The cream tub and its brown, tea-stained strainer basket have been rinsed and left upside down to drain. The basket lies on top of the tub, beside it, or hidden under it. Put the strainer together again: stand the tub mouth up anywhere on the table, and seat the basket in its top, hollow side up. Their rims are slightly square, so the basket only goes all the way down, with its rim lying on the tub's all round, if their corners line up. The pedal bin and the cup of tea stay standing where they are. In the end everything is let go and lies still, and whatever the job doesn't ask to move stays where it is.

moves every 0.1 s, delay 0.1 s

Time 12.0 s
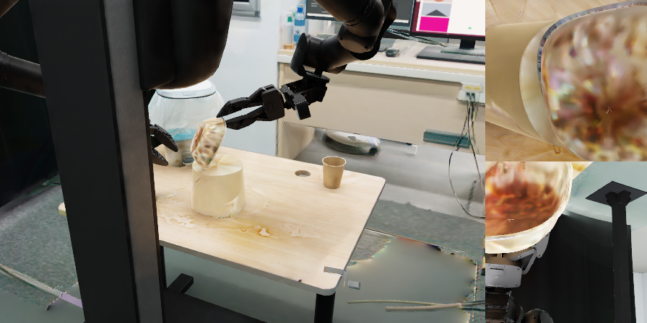C525 R483608545406529486471404495014e561539499 L456639548576564487484499401092e356550504

R494499498 L502505510500507498500
R497499498500500501491 L502504508500506498500
R499499499499500500491 L501504508499505498500
R500498499499500500493 L501503507499505499500
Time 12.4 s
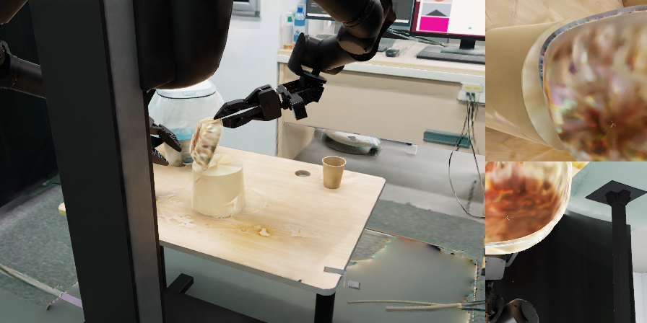C525 R482607545405529485471404495008e560540499 L456641552576562480475499403092e359553511

R500498499500500500493 L501503507500505499500
R500498500500500500493 L502502506500505498500
R500498500 L501503505500504499500
R500498500 L500502505
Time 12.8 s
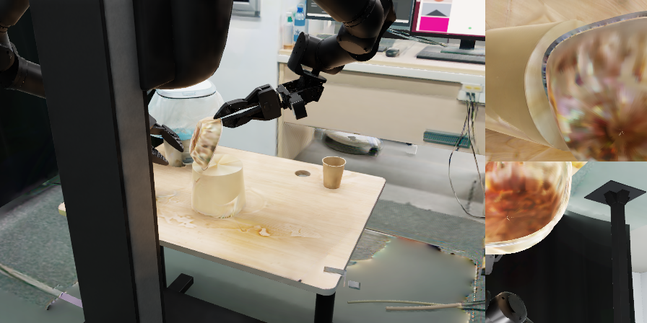C525 R481607545406529485471404495008e561539499 L457642554576560474468499405092e361555516

R501497500 L501502504500503499500
R501497500 L501502503500504499500
R500497500 L501502504500503499500
R500496500 L501501503499503499500
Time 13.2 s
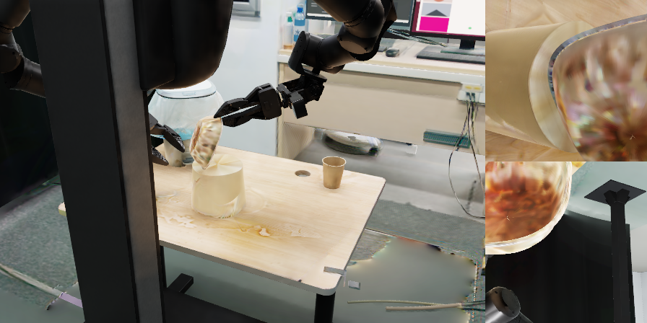C525 R482606545406529485471404496008e561539499 L457643555575560471464500407092e363556519

R500496500 L501502503
R500497500 L502501504500503499500
R500497500 L502501503500503499500
R501497500e504494501 L502502505500503499500
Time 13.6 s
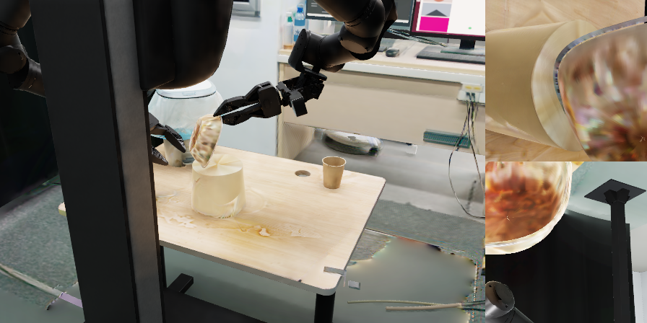C525 R481605545406529485471404496008e561539499 L457643557574559468460500408092e365557522

R501497500e504494501 L502502503500503499500
R501498499 L502501504500503499500
L502501502
L502500502
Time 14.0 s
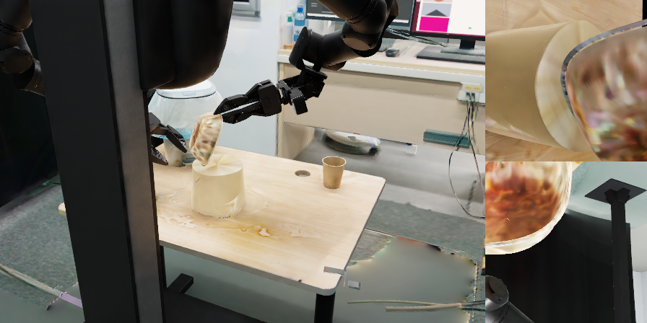C525 R482604545406529485471404496008e562538499 L457644558573558465456500410092e367558525

hold
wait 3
R505499503496503499493
R511498506493505498493
R514499509491507497493
